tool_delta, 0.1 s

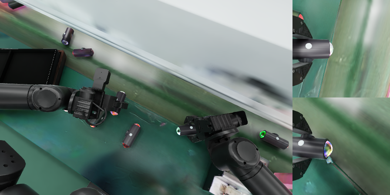R 187 728 174, -18 96 20, 19 23 -96, 52. L -124 697 281, 20 93 31, 95 -10 -30, 50. Camera 780, 0 91 41, 100 0 0

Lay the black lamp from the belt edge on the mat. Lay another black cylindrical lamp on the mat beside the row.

R467501495498497480459 L480502491497499505459
